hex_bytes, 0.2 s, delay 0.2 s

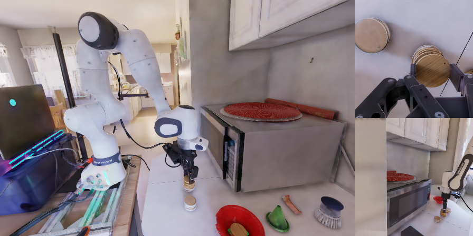R 32 462 573, 0 100 0, -42 0 91, 50. Camera 523, -1 28 96, 100 5 0

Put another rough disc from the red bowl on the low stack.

800800800800800800991
